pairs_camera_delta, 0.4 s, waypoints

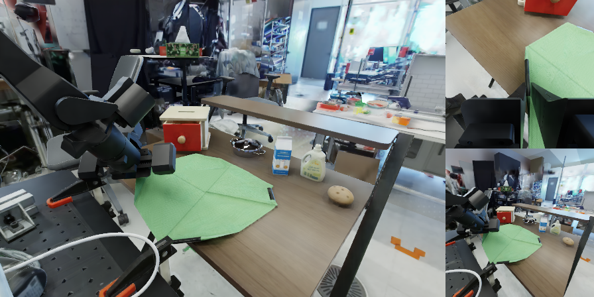R -184 60 507, 7 45 89, 100 -9 -3, 5. Camera 311, 2 -91 -41

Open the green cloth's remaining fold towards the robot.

position x=+0 y=+2 z=+2 rotation rx=-0.1 ry=-0.3 rz=+0.1 grip=-5
